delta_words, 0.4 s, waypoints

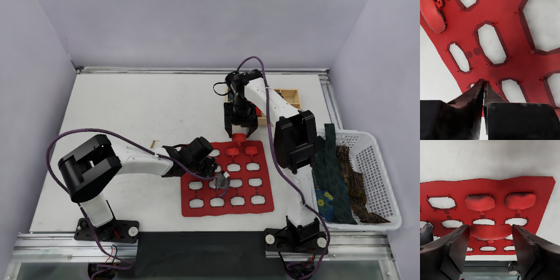R 117 856 530, -1 100 4, 100 0 2, 53. L -10 914 440, 47 82 33, -38 53 -76, 0. Camera 944, 1 86 51, 100 -1 0

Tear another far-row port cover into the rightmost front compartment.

R right 71 up 10 away 36 tipaway 7 close 13 L right 10 up 18 away 5 tipaway 1 tipright 2
